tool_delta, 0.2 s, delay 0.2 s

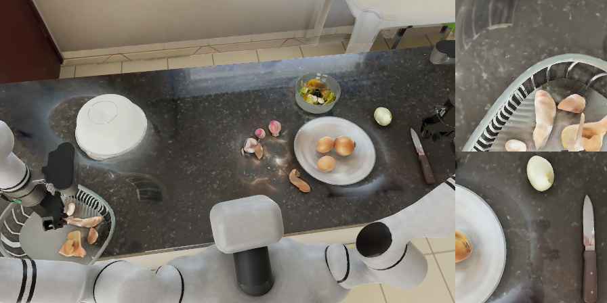R 488 720 478, 1 100 0, 100 -1 1, 20. L -377 783 295, 1 100 1, 16 1 -99, 12. Camera 883, 0 85 52, 100 0 0

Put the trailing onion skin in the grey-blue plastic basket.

R500500500500500500501 L435510507499499498488
